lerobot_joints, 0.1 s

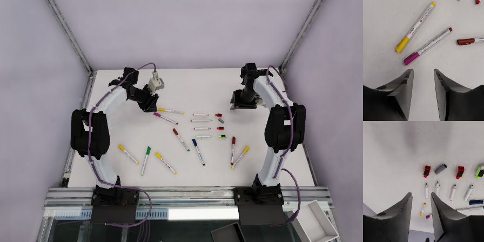R joints 6 111 92 -63 0 99, 403 -232 113, 15 1 -99, -99 7 -15, 29. L joints -11 107 81 -39 36 42, 397 151 118, 25 -64 -73, -89 -44 9, 32. Camera -171 6 960, 50 1 -87, 0 -100 -2
{"right_j1.pos": 5.6, "right_j2.pos": 110.7, "right_j3.pos": 92.1, "right_j4.pos": -62.7, "right_j5.pos": 0.2, "right_j6.pos": 99.2, "right_grip.pos": 33, "left_j1.pos": -11.0, "left_j2.pos": 106.7, "left_j3.pos": 81.5, "left_j4.pos": -38.8, "left_j5.pos": 35.7, "left_j6.pos": 42.2, "left_grip.pos": 37}

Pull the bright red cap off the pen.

{"right_j1.pos": 5.6, "right_j2.pos": 111.2, "right_j3.pos": 91.6, "right_j4.pos": -62.5, "right_j5.pos": 0.0, "right_j6.pos": 99.3, "right_grip.pos": 34, "left_j1.pos": -11.0, "left_j2.pos": 107.0, "left_j3.pos": 82.0, "left_j4.pos": -38.5, "left_j5.pos": 35.7, "left_j6.pos": 42.3, "left_grip.pos": 37}
